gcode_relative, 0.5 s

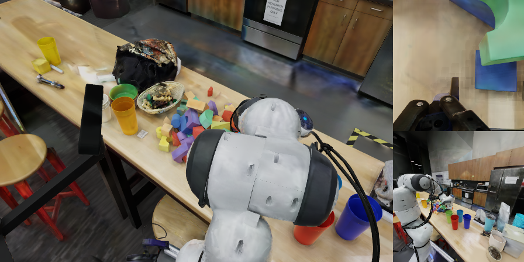R 465 103 20, 11 41 -90, 98 -22 2, 62. Camera -196 -18 871, 61 31 -73, 44 -90 -1

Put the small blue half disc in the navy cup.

G91 G1 X-0.1 Y0.5 Z0.0 A-0.3 B0.2 C0.2 S22.4
